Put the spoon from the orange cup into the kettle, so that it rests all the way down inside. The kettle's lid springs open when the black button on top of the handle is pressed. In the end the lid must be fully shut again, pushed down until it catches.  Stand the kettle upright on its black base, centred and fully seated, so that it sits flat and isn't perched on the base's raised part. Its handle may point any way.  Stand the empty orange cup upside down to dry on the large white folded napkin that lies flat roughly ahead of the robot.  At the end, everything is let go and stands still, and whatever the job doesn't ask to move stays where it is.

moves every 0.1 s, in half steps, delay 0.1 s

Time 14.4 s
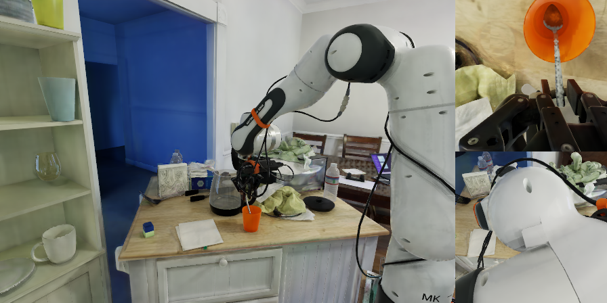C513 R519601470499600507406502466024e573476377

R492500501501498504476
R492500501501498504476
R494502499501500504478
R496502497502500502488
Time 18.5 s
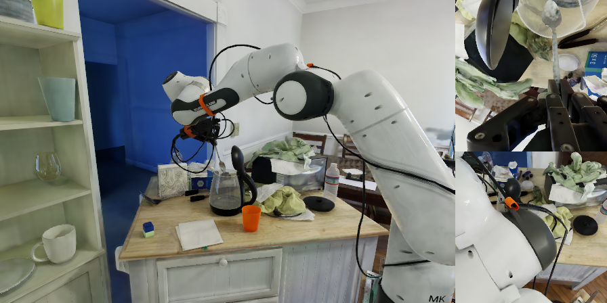C513 R485550500543575551410539520008e546497386

R499468530512508492492
R499468528512508492492
R500470522512506492492
R499470516509504493492
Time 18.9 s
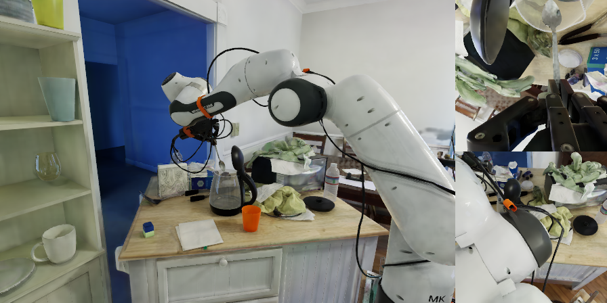C513 R485550503544574551410538522008e544500387

R502468513509504493492
R503466509507504493492
R505466509507504493492
R505468507507504493492
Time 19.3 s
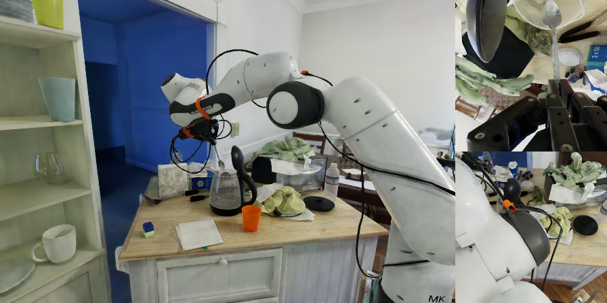C513 R485550504544573552410539522008e544501388

R501472506507502495492
R497480504507502495492
R496486501
R496494499
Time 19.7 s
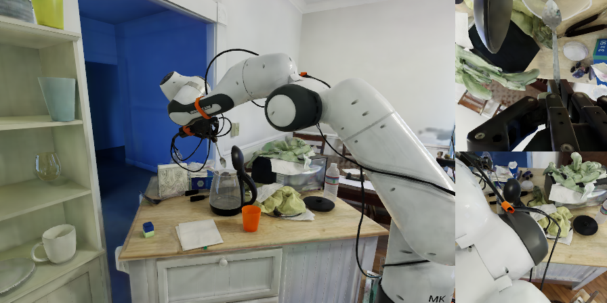C513 R485546505547570553412540525008e543503388

hold
hold
hold
hold
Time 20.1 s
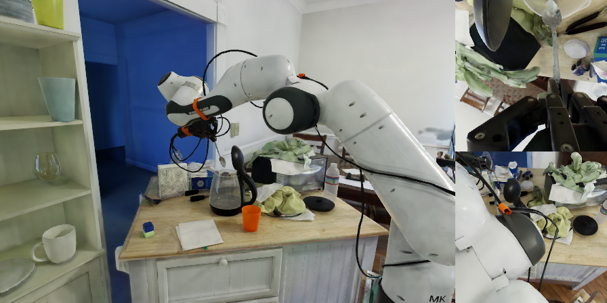C513 R485546505548570554412541525008e542504388

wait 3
R505522497
R509544493498502502492
R515572493500504502492
R518592491501506504492
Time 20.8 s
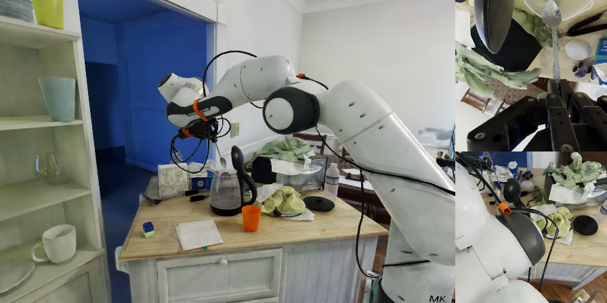C513 R486550504549570552413542526008e542504388

R516588491501504506492
R520588489503504507492
R525586486503506507492
R523564486503504507492
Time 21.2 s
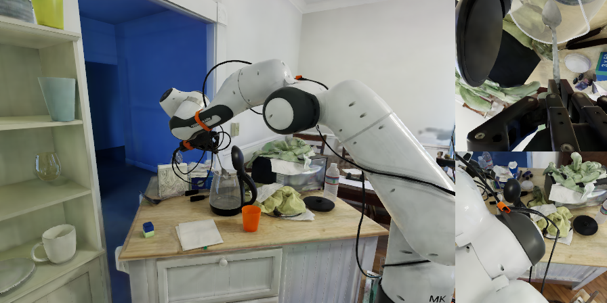C513 R487562504550570551413542527008e542504388

R527562482503506507492
R532562481503506507492
R536568478503506507492
R541572475503506507492
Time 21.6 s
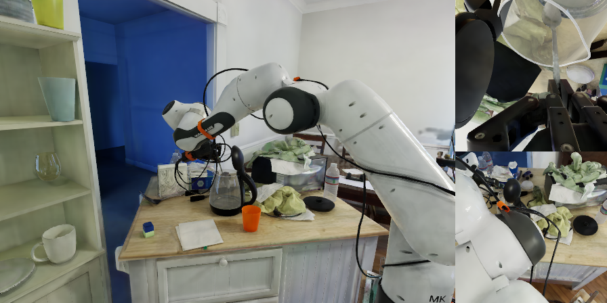C513 R491573503552569550414542531008e542503388

R537558476501504506492
R530542477501504506492
R520522479501502508492
R513508482503500509492
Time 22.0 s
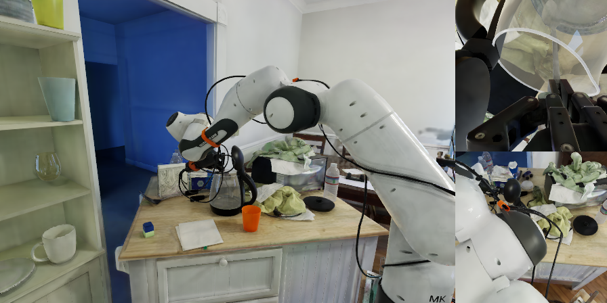C513 R495582502553569549415542532008e542503388

R509500483503500509514
R509498485503500507512
R507498485501500506511
R507500485501500506500
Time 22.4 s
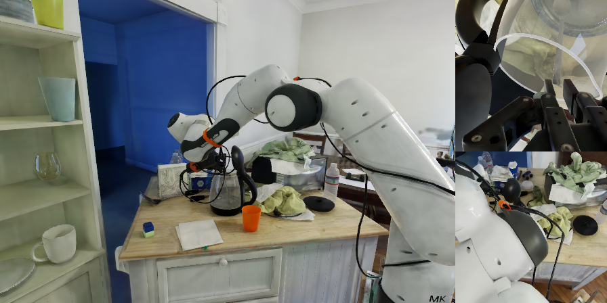C513 R495581502552570550415541533021e543501388

R507502485
R509508485
R508510487
R505512493
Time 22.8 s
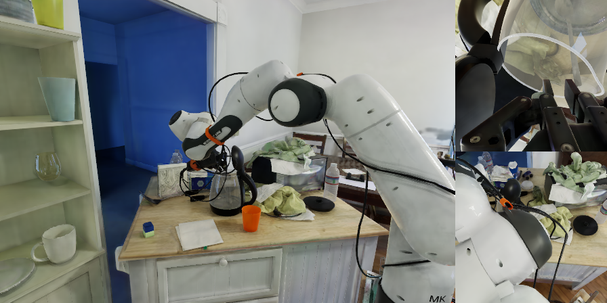C513 R495581501550571550414538533019e545499387

R502508498
R500504502
R497500504
R497498504
